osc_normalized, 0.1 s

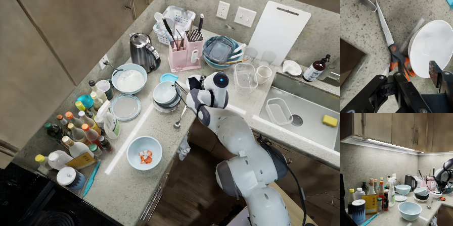R 742 -381 269, 41 -20 -89, 80 -40 45, 41. Camera 317 216 1331, 36 -30 -89, -64 -77 0

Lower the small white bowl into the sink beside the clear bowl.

[0.022, -0.011, -0.057, 0.000, 0.000, 0.000, 0.05]
